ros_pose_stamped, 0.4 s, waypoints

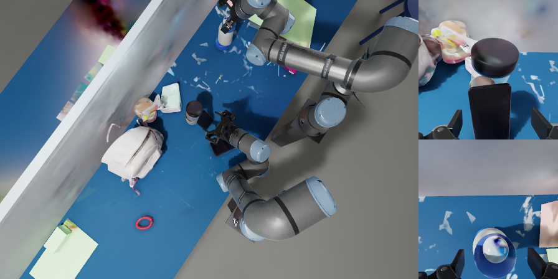R 570 -364 219, 35 0 -94, 0 -100 0, 81. L 401 24 138, 80 -5 -60, -3 -100 5, 87. Camera 268 218 1452, 7 -9 -99, -82 -57 0
right_pose: {position: {x: 0.5698, y: -0.3640, z: 0.2195}, orientation: {x: 0.984, y: 0.002, z: 0.176, w: 0.002}}
right_gripper: {position: 0.0815}
left_pose: {position: {x: 0.4007, y: 0.0242, z: 0.1379}, orientation: {x: 0.894, y: 0.000, z: 0.446, w: 0.027}}
left_gripper: {position: 0.0873}

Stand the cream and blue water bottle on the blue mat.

right_pose: {position: {x: 0.5698, y: -0.3641, z: 0.2049}, orientation: {x: 0.985, y: 0.002, z: 0.175, w: 0.002}}
right_gripper: {position: 0.0744}
left_pose: {position: {x: 0.4007, y: 0.0243, z: 0.1377}, orientation: {x: 0.895, y: 0.000, z: 0.446, w: 0.028}}
